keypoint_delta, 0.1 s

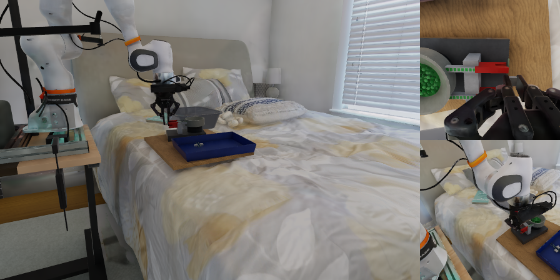R -198 236 1221, 2 100 2, -97 2 -22, 15. Camera 344, 0 25 97, 100 0 0

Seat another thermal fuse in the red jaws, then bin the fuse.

R511501502485500498515500504
